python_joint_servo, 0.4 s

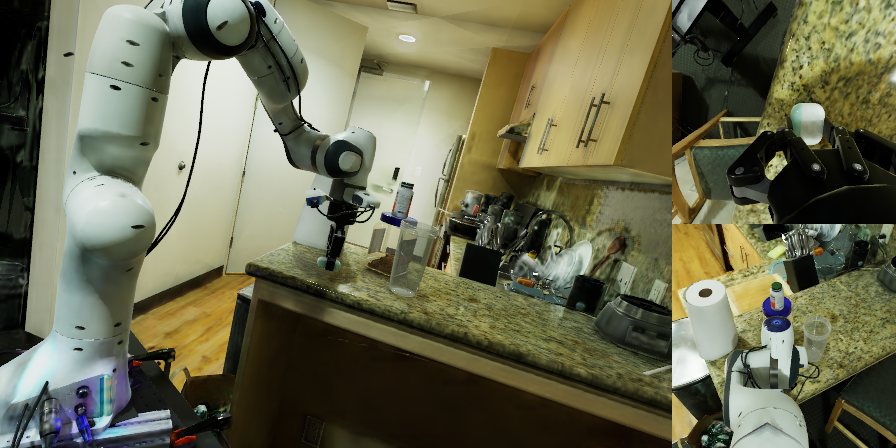R joints -8 3 8 -124 0 126 41, 537 5 42, -1 0 -100, 66 75 -1, 45. Camera -206 -666 345, 72 66 -19, 69 -69 22
arm.servo_j([-0.138, 0.046, 0.143, -2.165, 0.001, 2.194, 0.709])
arm.gripper.move(0.045)

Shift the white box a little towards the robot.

arm.servo_j([-0.138, 0.039, 0.139, -2.225, 0.004, 2.254, 0.754])
arm.gripper.move(0.005)
